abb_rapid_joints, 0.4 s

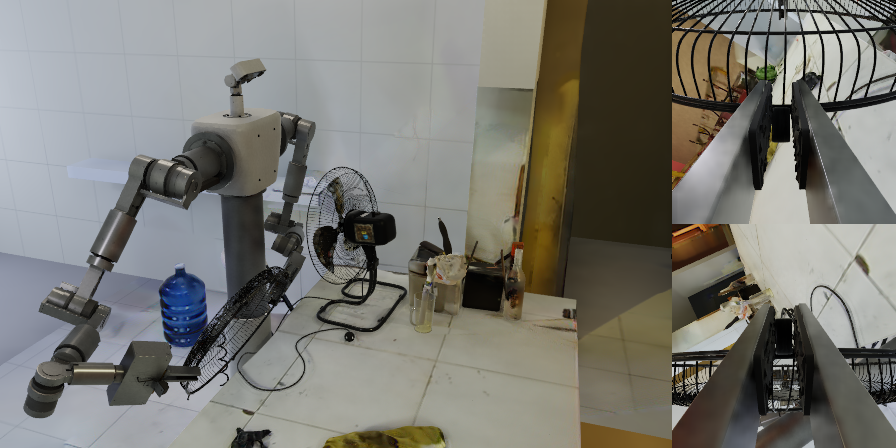R joints 80 -50 -24 -58 91 122 11, 220 -669 188, 54 76 -36, -51 -4 -86, 9. L joints -78 -97 165 -96 -13 15 85, 220 -228 168, 18 -98 -7, -52 -4 -85, 10. Camera 941 -1678 998, -32 88 -34, 94 34 0
T_ROB_R: MoveAbsJ [79.8,-50.3,-23.7,-58.1,90.6,122.1,11.4], vmax, fine, tool0;
T_ROB_R: g_MoveTo 9.4;
T_ROB_L: MoveAbsJ [-78.1,-97.1,165.4,-95.7,-12.9,14.8,85.0], vmax, fine, tool0;
T_ROB_L: g_MoveTo 9.7;

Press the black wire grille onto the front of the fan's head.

T_ROB_R: MoveAbsJ [79.3,-49.4,-19.7,-51.4,97.1,130.7,-2.3], vmax, fine, tool0;
T_ROB_R: g_MoveTo 0.0;
T_ROB_L: MoveAbsJ [-79.4,-96.3,165.6,-96.9,-35.2,12.1,121.3], vmax, fine, tool0;
T_ROB_L: g_MoveTo 0.0;
